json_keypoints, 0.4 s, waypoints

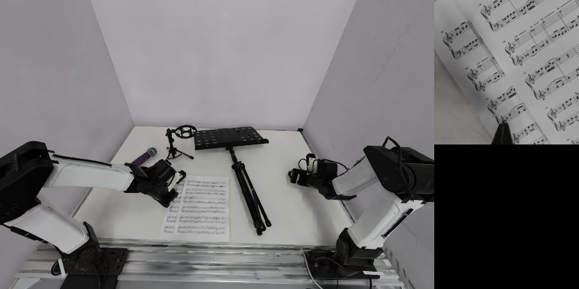R 369 -393 26, 79 8 -61, 4 98 17, 94. L 224 192 32, 32 -22 -92, -59 -81 -1, 0. Camera -169 14 676, 76 -1 -66, 1 -100 2
{"right": {"points": [274.2, -402.3, 99.1, 366.5, -448.9, 15.8, 370.7, -337.1, 35.4]}, "left": {"points": [186.5, 218.3, 143.2, 218.4, 183.7, 32.4, 230.2, 199.8, 32.5]}}

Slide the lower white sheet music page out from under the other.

{"right": {"points": [274.2, -402.3, 99.1, 366.5, -448.9, 15.9, 370.7, -337.1, 35.4]}, "left": {"points": [184.4, 220.0, 117.4, 217.9, 183.6, 7.6, 229.8, 199.7, 7.7]}}
